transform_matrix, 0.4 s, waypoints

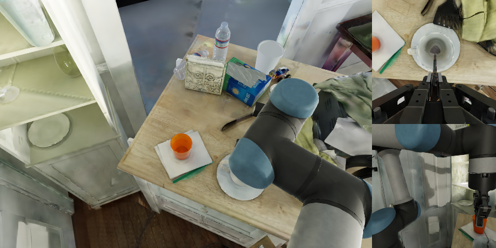R 272 -284 213, 0 0 -100, -75 -67 0, 8. Camera 144 4 822, 45 -26 -85, -50 -87 0
matrix: 0.667 -0.745 0.003 0.272 -0.745 -0.667 -0.001 -0.284 0.003 -0.002 -1.000 0.213; gripper: 0.008

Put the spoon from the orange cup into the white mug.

matrix: 0.666 -0.746 0.001 0.272 -0.746 -0.666 0.005 -0.283 -0.003 -0.004 -1.000 0.155; gripper: 0.000
